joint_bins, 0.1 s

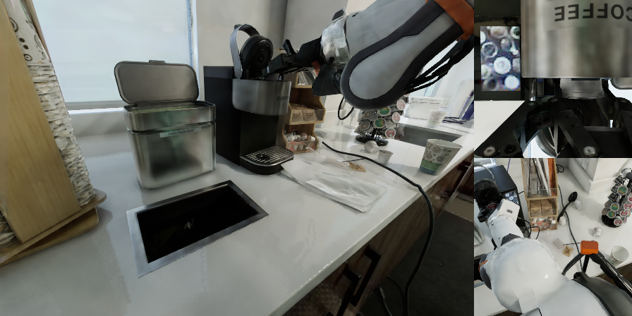R joints 5 9 -2 -133 -8 214 6, 711 72 313, 94 13 -32, -13 99 2, 44. Camera 265 495 316, 74 -52 -42, -56 -83 4

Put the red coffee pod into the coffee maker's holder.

128 128 128 128 128 128 128 99
